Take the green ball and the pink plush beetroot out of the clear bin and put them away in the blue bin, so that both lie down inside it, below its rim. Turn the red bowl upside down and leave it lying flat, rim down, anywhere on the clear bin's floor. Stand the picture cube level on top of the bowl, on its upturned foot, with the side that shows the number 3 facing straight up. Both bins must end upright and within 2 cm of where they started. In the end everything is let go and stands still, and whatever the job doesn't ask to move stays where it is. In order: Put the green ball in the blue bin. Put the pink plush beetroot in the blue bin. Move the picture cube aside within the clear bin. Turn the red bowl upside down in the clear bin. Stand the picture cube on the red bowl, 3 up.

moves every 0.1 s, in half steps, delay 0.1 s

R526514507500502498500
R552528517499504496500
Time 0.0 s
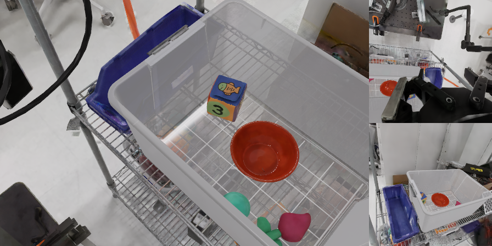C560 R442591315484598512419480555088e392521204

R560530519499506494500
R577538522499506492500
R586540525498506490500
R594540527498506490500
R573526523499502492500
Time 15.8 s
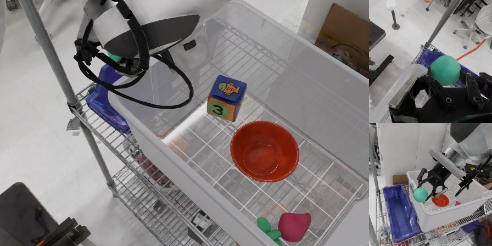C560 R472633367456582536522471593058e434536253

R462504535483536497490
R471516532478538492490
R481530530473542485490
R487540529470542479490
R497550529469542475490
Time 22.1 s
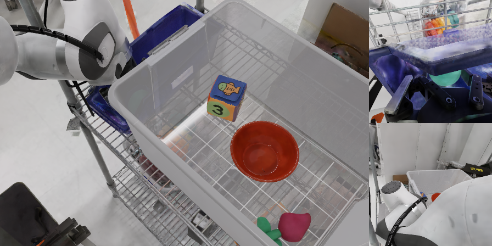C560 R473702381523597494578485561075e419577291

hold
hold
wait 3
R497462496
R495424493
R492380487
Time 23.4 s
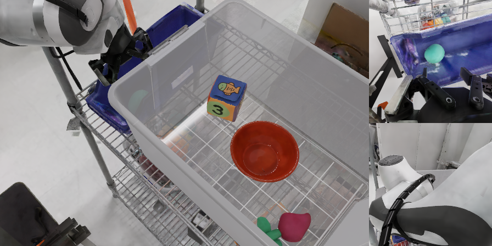C560 R473673382523597497578484561075e417560284

R486400503498470545513
R492410514499466551513
R502414520501462551511
R507414525503458548500
R516420521504454544500
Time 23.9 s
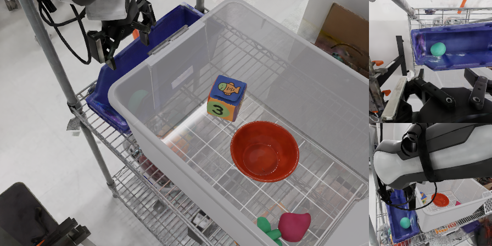C560 R473653380502600497568501573088e424553277

R524428518506452542500
R536442510507448537500
R547454502508446535500
R557470490509444529500
R564478482509444527500
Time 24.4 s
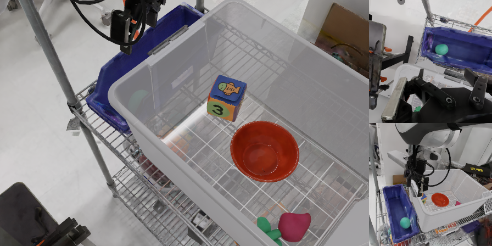C560 R480639376484599496543511590088e433556275

R545490490508458521500
R546496485507458517500
R549500479507456515500
R545502478506460513500
R557506469506460511500
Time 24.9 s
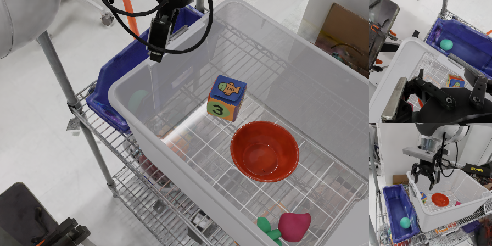C560 R491636370478597493517511598088e441560274

R564510460506458509500
R565514458505458505500
R567518453503458506500
R566522449503458504500
R568524447503458504500
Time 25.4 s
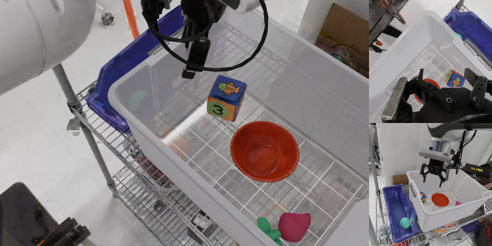C560 R503637361479597490495509599088e445562272

R567530445502458502500
R569534443502458502500
R569538443502458502500
R552532460502468502500
R552534460502468500500
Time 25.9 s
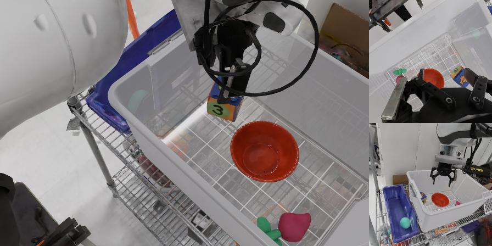C560 R516641349482597486473509596088e449562269

R555538457502466500500
R562542450502462498500
R553536458502470500500
R555538455502470500500
R558540453502468498500
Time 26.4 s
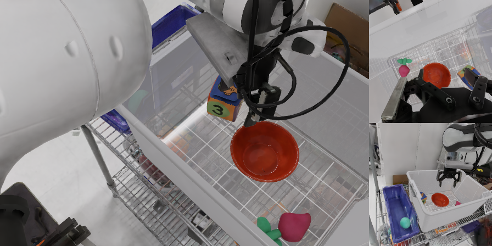C560 R525646340486598483456510589088e452562267

R564544448502464498500
R551538456502472498500
R553540454500472500500
R554544451500470498500
R562548448500466498500
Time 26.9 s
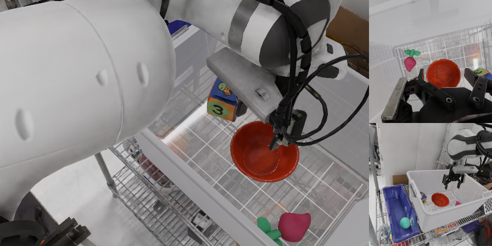C560 R535653331491598481443511581088e455562264

R551544458500472498500
R553548456500472500500
R555554455500470498500
R562562452500466498500
R552554460500472498500
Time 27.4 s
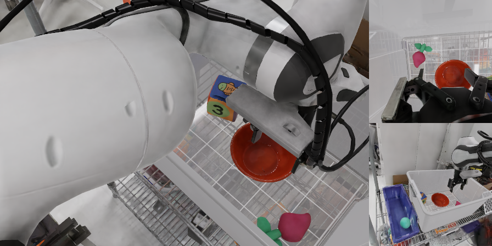C560 R544660322496598479430513571088e457563262

R550560460498472500500
R552564460498472498500
R555570457498470498500
R548562465498474498500
R541562470498478500500
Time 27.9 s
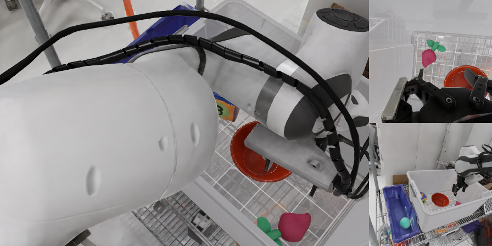C560 R552670313501597477420515559088e460565260

R534556477500480500500
R531554482500482500500
R529550482500484498500
R526540485500486498500
R521536490500488500500
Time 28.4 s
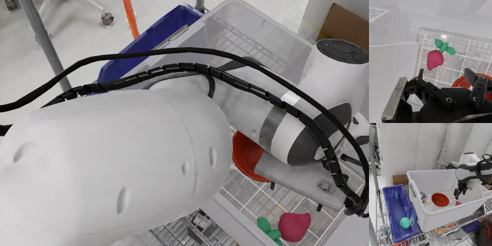C560 R556678309504597476415516551088e463568259

R517532493500490500500
R517530493500492500500
R517532493500494500500
R517532493500494500500
R517532493500494500500
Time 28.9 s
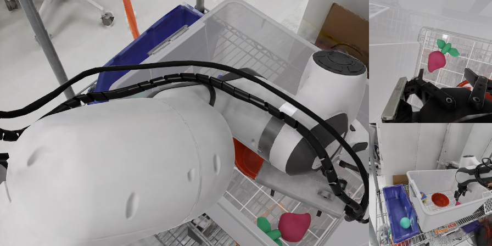C560 R557682307504597476414516548088e464570259

R517528495500494500500
R516522497
R516516497
R516514499
R516512499
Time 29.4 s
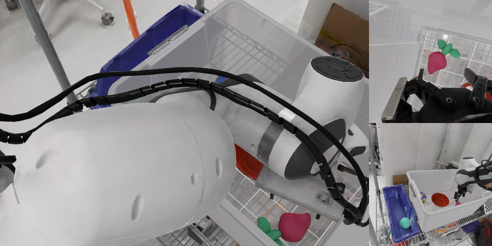C560 R557684307504597476414516548088e464571259

R516512499
R514512499
R513508502
R511504504
R507502505
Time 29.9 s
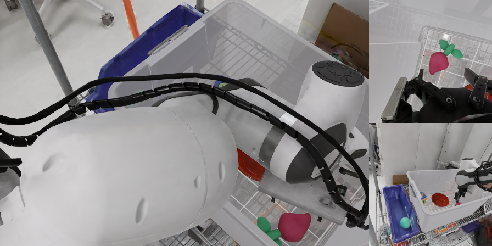C560 R558685306505597476413516546088e465572259

R503500506
hold
hold
R496498501
R496498499
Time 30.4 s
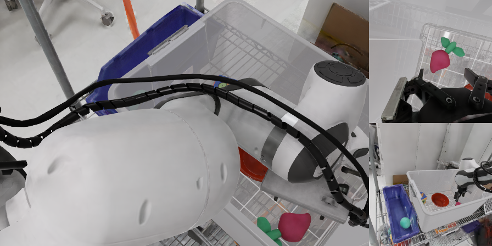C560 R559686307506597476413516546088e465573259

R496498499
R496498499
R496498499
R496498499
R496498499
R496498499
R496498501
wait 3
R501528494
R504550487
R505566483
R509572482
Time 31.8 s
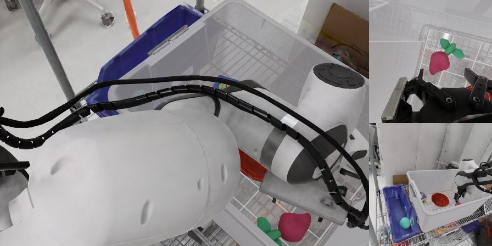C560 R559687306505597475413516546088e465574260

R514566485
R517556491506498497500
R517544495505498495500
R518532499505498495500
R516528499503498495500
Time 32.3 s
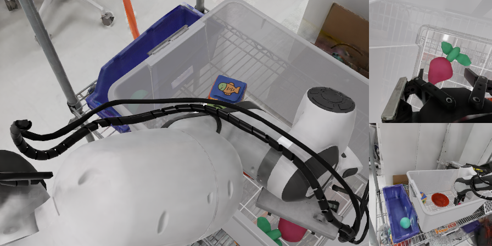C560 R558698302503597474412515546088e467579260

R516526499
R518526499
R518528499503498495500
R518528499505498495500
R516524499505498495460
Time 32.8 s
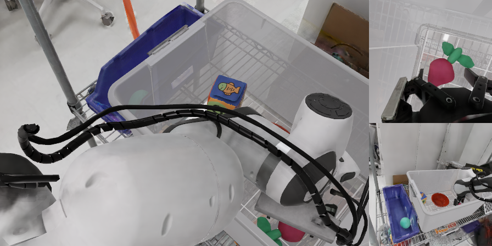C560 R558701302503597474412515546088e468581260

R516518501505498495460
R516512501504498497460
R514510501504498497460
R514508501504498497460
R512510500504500497460
